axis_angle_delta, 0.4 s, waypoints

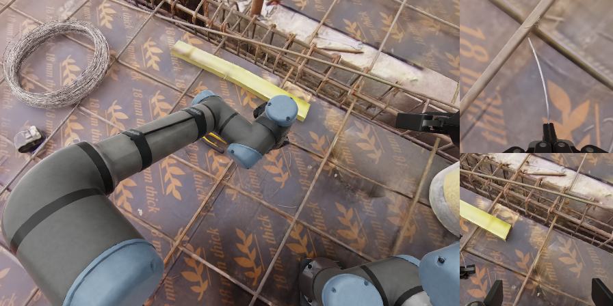R 375 -404 428, 49 0 -87, 1 -100 1, 88. L 414 -146 48, 0 0 -100, 24 -97 0, 1. Camera 141 -62 877, 29 5 -96, 9 -100 -3

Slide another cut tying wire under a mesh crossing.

left position: 0.2 0.0 -3.0; rotation: 0.71 0.70 -0.11 0.2; gripper: 0.0
